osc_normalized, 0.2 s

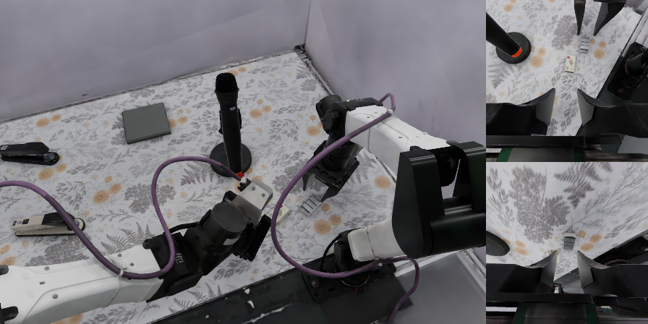R 188 -312 56, 6 -2 -100, -86 -51 -5, 42. L 142 -127 89, 46 -72 -52, -84 -54 -1, 50. Camera -124 -19 729, 55 -19 -82, -34 -94 -1

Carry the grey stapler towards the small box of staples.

[-0.049, 0.043, 0.057, -0.057, -0.053, 0.157, 0.08, -0.034, 0.104, 0.153, 0.041, 0.031, 0.142, -0.24]
